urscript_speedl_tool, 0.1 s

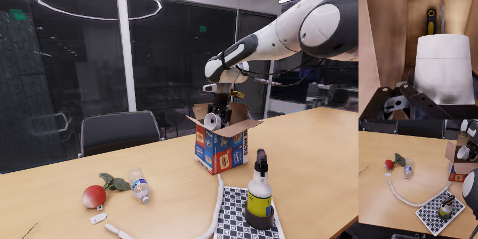R 187 293 834, -6 100 1, 51 4 -86, 73. Camera 501, -1 29 96, 100 2 0

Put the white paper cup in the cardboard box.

speedl(in_tool([0.004, 0.006, 0.102, 0.00, 0.00, 0.00]), a=5)
rq_move(47)
